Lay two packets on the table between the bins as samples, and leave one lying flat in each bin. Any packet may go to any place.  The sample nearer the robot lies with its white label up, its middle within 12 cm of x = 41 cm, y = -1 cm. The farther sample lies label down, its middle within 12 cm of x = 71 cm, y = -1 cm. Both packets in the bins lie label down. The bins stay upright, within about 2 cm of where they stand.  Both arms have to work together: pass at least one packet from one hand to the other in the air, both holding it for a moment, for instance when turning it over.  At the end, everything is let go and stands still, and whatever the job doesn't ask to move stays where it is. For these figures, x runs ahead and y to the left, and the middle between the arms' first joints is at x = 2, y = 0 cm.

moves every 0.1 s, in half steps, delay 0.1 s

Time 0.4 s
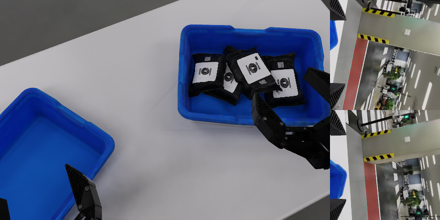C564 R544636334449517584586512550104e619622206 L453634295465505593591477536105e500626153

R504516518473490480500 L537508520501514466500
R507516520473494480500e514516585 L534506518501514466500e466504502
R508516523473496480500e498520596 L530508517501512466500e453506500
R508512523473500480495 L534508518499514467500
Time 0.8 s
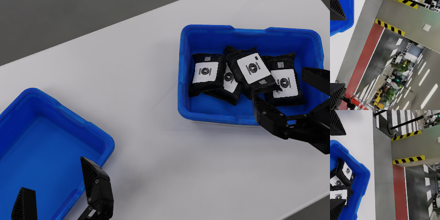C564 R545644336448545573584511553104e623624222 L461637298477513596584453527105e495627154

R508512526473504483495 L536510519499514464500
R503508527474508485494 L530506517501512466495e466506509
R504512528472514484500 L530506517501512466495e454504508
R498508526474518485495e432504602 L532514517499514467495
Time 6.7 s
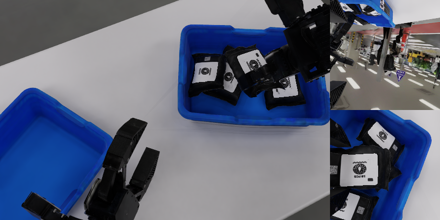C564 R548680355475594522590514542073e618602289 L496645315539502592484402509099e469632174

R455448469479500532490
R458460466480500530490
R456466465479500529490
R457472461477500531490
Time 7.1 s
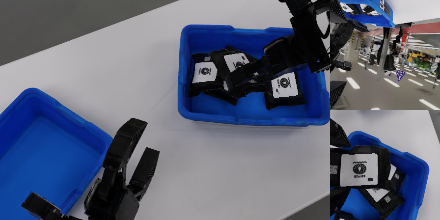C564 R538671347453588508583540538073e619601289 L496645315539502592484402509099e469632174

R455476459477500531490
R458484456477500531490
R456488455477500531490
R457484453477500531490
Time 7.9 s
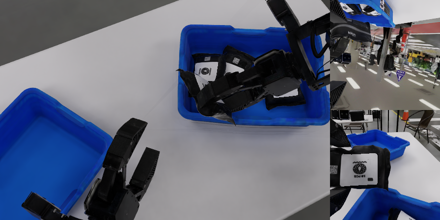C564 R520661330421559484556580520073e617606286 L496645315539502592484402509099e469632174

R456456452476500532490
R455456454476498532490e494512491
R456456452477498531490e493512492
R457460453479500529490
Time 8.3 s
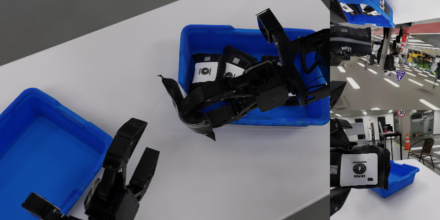C564 R509650319409532475533594503073e615610283 L496645315539502592484402509099e469632174

R454456451477500531490
R473476470486498519490
R493492492495500506490
R502498504
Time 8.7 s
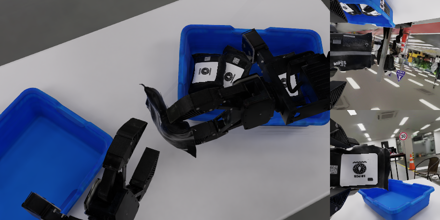C564 R502644312405514471517598492073e612613280 L496645315539502592484402509099e469632174

R500496503
hold
hold
L513500527501502498500
L524502555501504498500
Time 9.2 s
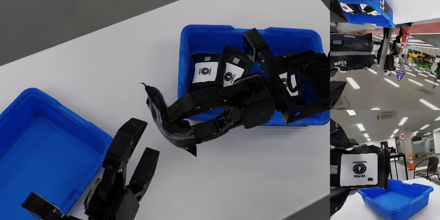C564 R502644312405514472517598491073e612613280 L496645315539502592484402509099e469632174

L529500569503504500500
L516502542
L506502515500502500460e485496516
L499506502499500502460e483496502
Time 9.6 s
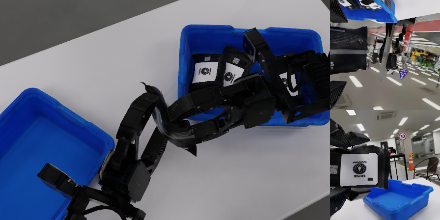C564 R502644312405514472517598492073e612613280 L501644326542499591483402507099e471633185

L497504500499500502460
L498502499500500500460
L498502499500500500460
L498502499500500500460
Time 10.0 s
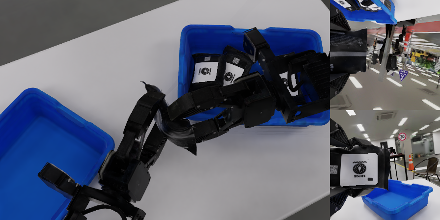C564 R502643313405514472517598491073e612613280 L501645326542500591483402508073e469633185

L498500499500500500460
R498500499500500500522
R500500500500500500522
R500500500500500500520e505494506
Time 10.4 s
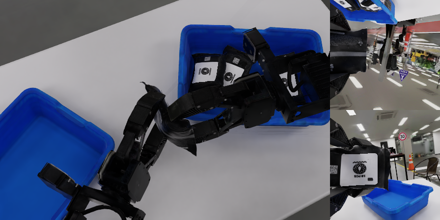C564 R502643312405514472517598492079e612613280 L501645326542500591483402508073e469633185

R500500500500500500509
hold
hold
hold
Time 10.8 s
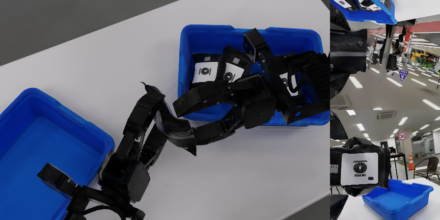C564 R502644312405514472517598492094e614612281 L501645326542500591483402508073e468632185

hold
R527498510501500498500 L488504486496500505490
R556496519502500497500 L473508473494500508490
R568504533506504485500 L455518477487500518490
R564514538511506476500 L448526486484500525490
R556522539514506471500 L442520494484498528490
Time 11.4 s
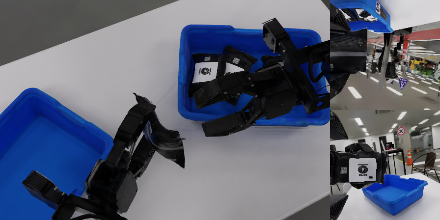C564 R511644316406519473522597493094e618609282 L496648322542509590490402514073e465631181

R549526539515506466500 L442522494481498528490
R545528536516506465500e537460510 L444518495481498528490
R544526535516504465500 L442518497481498528490
R545528533516504465500 L444518495483500530490
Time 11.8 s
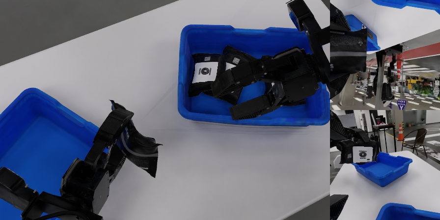C564 R521649324412543481544590502094e626602283 L485654320538530588509405528073e458628180

R541524535516506465500 L441520496484500528490
R542526534516506465500 L441522496481500528490
R542524534515504466500 L444522495481500528490
R544524535516506465495 L445518497483500530490
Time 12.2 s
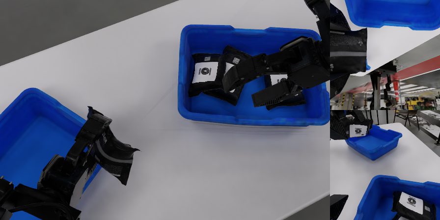C564 R530655332426567491566574509094e631596284 L473659318529549582528413542073e452625182

R541524538516506465495 L446522495481500528490
R539524534515504466495 L448522496481500528490
R541524535516506465500 L445524497481500528490
R543524537516506465500 L446524495481500528490
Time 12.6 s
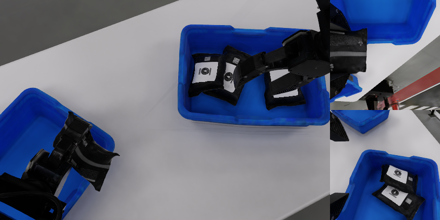C564 R541661341449586504585550514090e631594286 L461665317516566573546429554073e446622186

R541524535515504466500 L444524495481500528490
R540524537515506466500 L445524494481500528490
R537524535517506468500 L442524494481500528490
R538524533517504468500 L445526494480500527490
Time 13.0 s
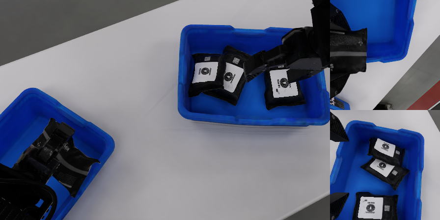C564 R550666348470594515595528514089e629593288 L451670315503577564557446562073e443620191

R538526533515504466500 L445524494480500527490
R540530537515506466500 L446524495481500528490
R541538538515506466500 L448524496481500528490
R537546537511506471500 L449528495480500527490
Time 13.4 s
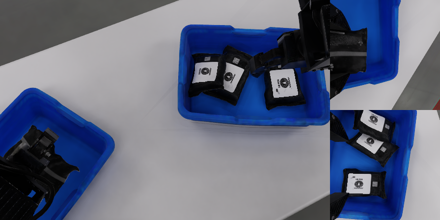C564 R560672357498596529599498512089e624596290 L438676313484585551566471569073e441617197

R531548533508504479500 L451526496481500526490
R520530520505504486500 L470516500488500516490
R513528512500502493500 L482522501493500510490
R511532516501500496500 L481530498494500511490
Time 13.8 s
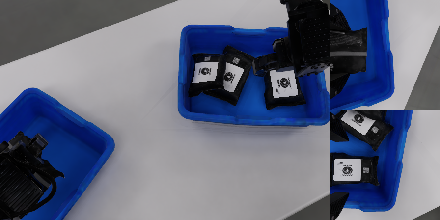C564 R565679363512593534598484508089e619598291 L430681312471586542569489571073e441615203

R515534514502502494500 L482532497493500510490
R510528510 L486524499494500508490
R504524508 L487516500495500506490
R507518508500500497500 L491514498495500506490
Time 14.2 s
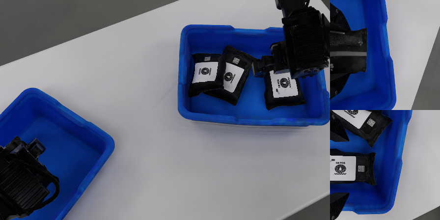C564 R567685365515592535598481507089e616599292 L426686311466586538570496572073e442616206

R506514505 L492512501496500505490e513506510
R505514506 L494512501496500505490
R505514506501500498500 L493512500
R506514505 L494514498498500503490
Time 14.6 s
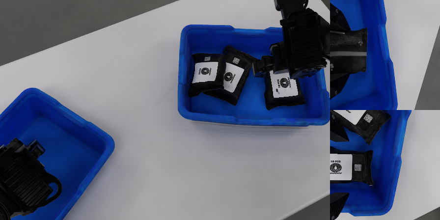C564 R568688367516592535598480507089e614600292 L424688312463586536570500572073e443616207

R503512502 L496510499
R504508501 L499504502
hold
hold
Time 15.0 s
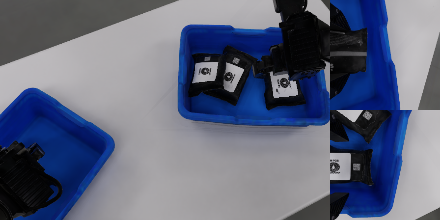C564 R568689367516592536598480507089e613600292 L424690311462586535570502572073e444616208

hold
R506530509501502498500 L499526502499500502490
R510558517 L497552500
R510548507 L501546496
R506518502498500499460 L499520494497498500519
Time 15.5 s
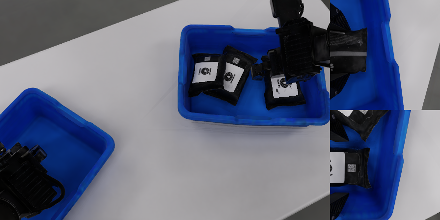C564 R569696369517592536598480507089e610602292 L423696311461585535570502571073e445617209

R500500503500500500460 L500504500499498502519
R500500500498500499460 L502500501500500500516
R502502497498500499460 L502500501500500500507
R502502497498500499460
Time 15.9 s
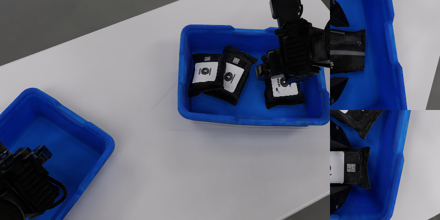C564 R569697370517592536598479507068e608602293 L423697311461585534569503572090e446617210

R502502497500500500460
hold
hold
R487460480496500505490 L521460488504500495500
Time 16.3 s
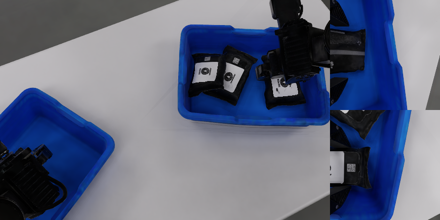C564 R569697370517592536598479507068e609602293 L423697311461585534569503572090e446617210

R473418463494498511490 L541420475507500490500
R457408468492494524490 L545412486517502480500
R450424470488494533490 L545426496523502472500
R453438470487494535490 L542436497523500469500
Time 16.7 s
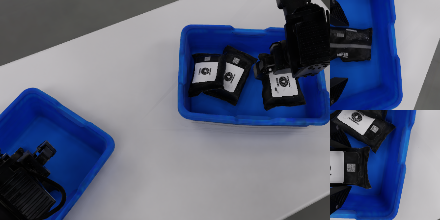C564 R564686363508595531599488509068e616599292 L430685309468586539569493572090e443618202

R451442469488494536490 L545442496523500469500
R453452465488494533490 L549452494523500469500e507512448
R455460467488494533490 L552460491521500471500e512514447
R453466463487494535490 L558466489523500469500
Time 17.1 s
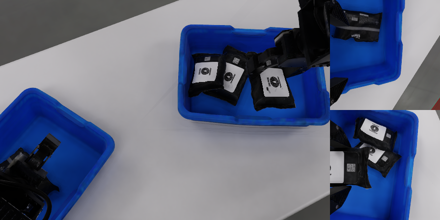C564 R552673355479596519597518514068e623596290 L442672308490583555564463567090e442619190

R453470463485494534490e512508487 L561470488524500468500
R454478461485494534490e505514486 L561480485521500468500
R451484461485496534490 L562484484520500470500
R454490461486496532490 L565488483520500470500
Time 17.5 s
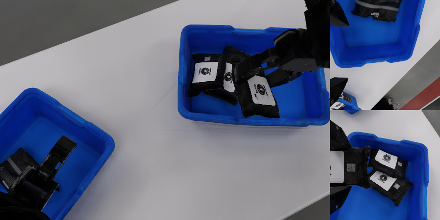C564 R542668346455589507589544515068e626597288 L455666307509572568553439558090e445621180

R451492459485496534490 L570490482521500468500
R454492458485496534490 L570492482521500468500
R455492459486494532490 L568492483520500470500
R454488461486494532490 L565488483520500470500
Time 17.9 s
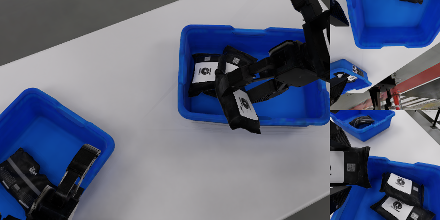C564 R531666337434575496575565512068e625600286 L469663305524557579538420546090e452623170

R453482463485496531490 L565482483520500470500
R454474461486496529490 L564476485517500473500
R456466462487496530490 L561470485517500473500
R453458460485494534490 L565458486519500472500
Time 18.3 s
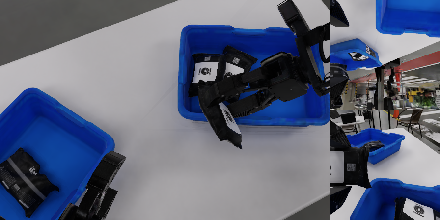C564 R522661329420558486557582507068e623604284 L483659302534539586520408534090e459625164

R449454457485494534490 L566456485519500472500
R447450458485494534490 L571452485520500470505
R448448456484494535490 L572454484521500468505
R448450456484496535490 L572452484521500468506
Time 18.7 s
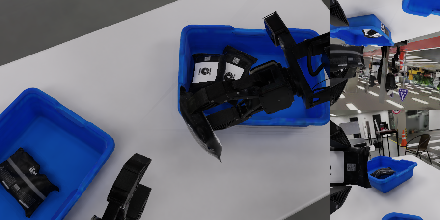C564 R511651320409534477535594499068e619608283 L496648300540517590499402519092e467627159

R448452456484496535490 L572456484520502470500
R470472473492496521490 L543476489510502483500
R490492493498498506490 L515498494
R501496506
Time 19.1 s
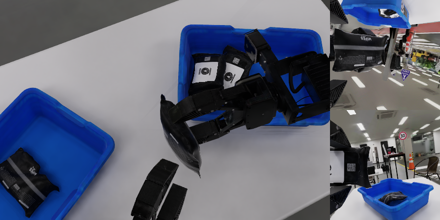C564 R503645312405514471518598492068e614612281 L507641298542500591483402508096e474628157

R499494504
R498494503
R498496503
R499496502
hold
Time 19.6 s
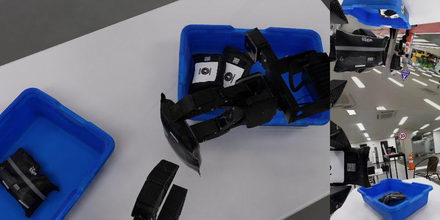C564 R503644313405514472517598492068e614612282 L507641297542501591483402508096e474628157

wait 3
L511502528
L523504557500498500500
L528500566
L518500536501500498460
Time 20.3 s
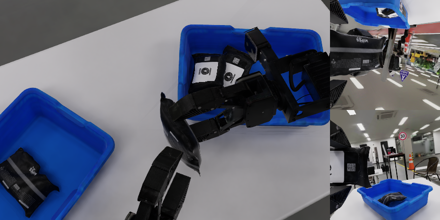C564 R503644313405514472517598492068e614612282 L509642303541501591484402509096e476630161

L506500512500500500460
L503502502500500500460
L504500501500500500460
L504500501500500500460
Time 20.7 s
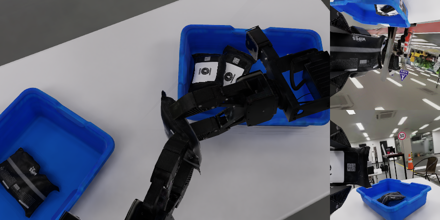C564 R503644313405515472517598492068e614612282 L511642307541501591483402508066e478631166

L504500501500500500460
L504500501500500500460
R498500496500500500527
R498500496500500500527
